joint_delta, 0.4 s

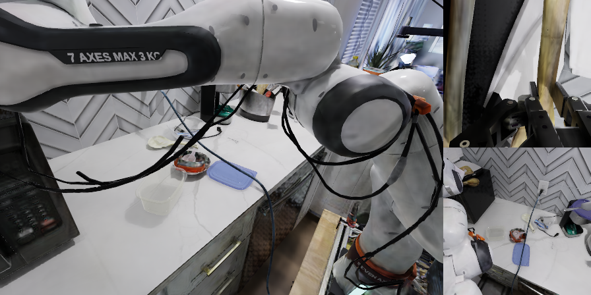R joints 33 37 6 -56 -9 154 90, 740 554 395, 70 51 -50, 35 37 86, 23. Camera 163 511 504, 47 -69 -55, -80 -60 7

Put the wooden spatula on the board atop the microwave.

R515541489545489497511477
